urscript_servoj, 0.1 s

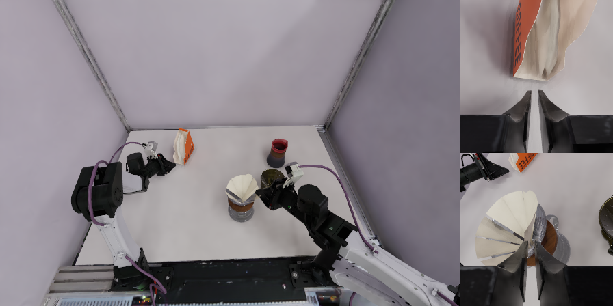R joints 39 41 27 0 1 30, 224 -104 200, 77 60 -23, 45 -76 -47, 9. L joints 9 115 48 41 37 -10, 468 277 44, 82 -48 -32, -33 -85 41, 9. Camera -118 1 808, 65 0 -76, -2 -100 -1
servoj([0.6806, 0.7131, 0.4657, 0.0019, 0.0226, 0.5205]) # right
rq_move(228) # right
servoj([0.1627, 2.0000, 0.8459, 0.7204, 0.6510, -0.1759]) # left
rq_move(228) # left

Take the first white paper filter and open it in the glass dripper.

servoj([0.6753, 0.7133, 0.4614, 0.0030, 0.0174, 0.5192]) # right
rq_move(211) # right
rq_move(225) # left
